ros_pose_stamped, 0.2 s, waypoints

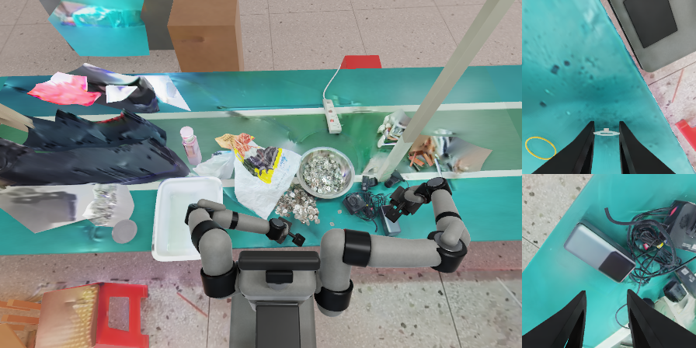R 304 -491 202, 0 0 -100, 72 70 -1, 33. L 256 -28 12, 1 1 -100, -86 51 0, 19. Camera -159 29 1352, 48 2 -88, 0 -100 -2
right_pose: {position: {x: 0.3040, y: -0.4911, z: 0.2020}, orientation: {x: -0.389, y: -0.921, z: 0.003, w: 0.001}}
right_gripper: {position: 0.0331}
left_pose: {position: {x: 0.2557, y: -0.0283, z: 0.0121}, orientation: {x: -0.495, y: 0.869, z: 0.002, w: 0.005}}
left_gripper: {position: 0.0195}

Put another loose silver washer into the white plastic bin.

right_pose: {position: {x: 0.3042, y: -0.4912, z: 0.2021}, orientation: {x: -0.389, y: -0.921, z: 0.002, w: 0.001}}
right_gripper: {position: 0.0336}
left_pose: {position: {x: 0.2558, y: -0.0274, z: 0.0201}, orientation: {x: -0.495, y: 0.869, z: 0.003, w: 0.005}}
left_gripper: {position: 0.0000}
